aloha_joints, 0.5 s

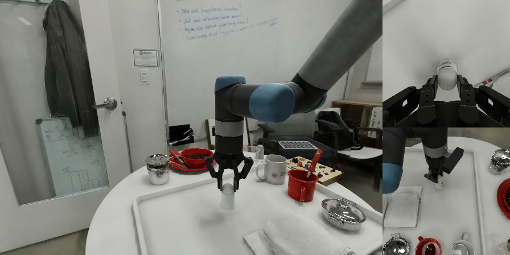R joints -181 -52 106 -144 -90 34, 595 120 117, -1 0 -100, -58 -81 0, 31. Camera 223 434 414, 85 -46 -25, -48 -88 -3
[-3.165, -0.903, 1.846, -2.509, -1.571, 0.595, 0.36]

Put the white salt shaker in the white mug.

[-3.278, -1.056, 1.795, -2.311, -1.571, 0.619, 0.00]
